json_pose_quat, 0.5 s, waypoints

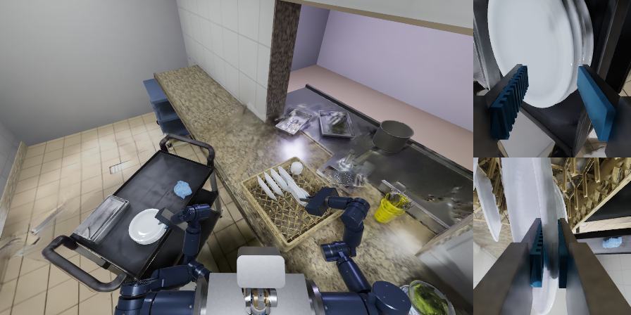R 492 -278 266, 54 49 -68, -70 71 -4, 8. L 399 481 154, 17 65 -74, -24 -70 -68, 37. Camera -94 40 1181, 70 3 -71, 1 -100 -3
{"right": {"position": [0.492, -0.278, 0.266], "rotation": [0.375, -0.354, 0.846, 0.133], "gripper": 0.008}, "left": {"position": [0.399, 0.481, 0.154], "rotation": [0.361, -0.920, 0.145, -0.038], "gripper": 0.037}}

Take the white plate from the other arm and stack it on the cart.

{"right": {"position": [0.502, -0.228, 0.300], "rotation": [0.448, -0.512, 0.733, 0.014], "gripper": 0.000}, "left": {"gripper": 0.036}}
